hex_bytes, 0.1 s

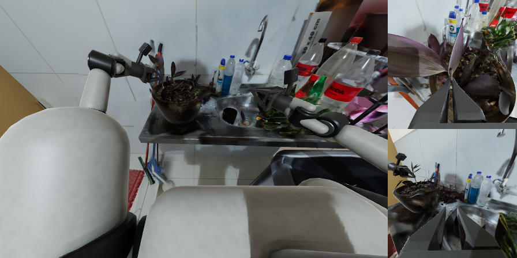R 260 231 451, -56 1 83, 83 0 56, 24. L -161 228 573, 72 47 50, 57 -1 -82, 4. Base. Camera 437, 0 71 70, 100 -1 0

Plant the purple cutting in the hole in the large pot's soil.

800800800800800800B877EB7FB8068047F67FCF6A800800800
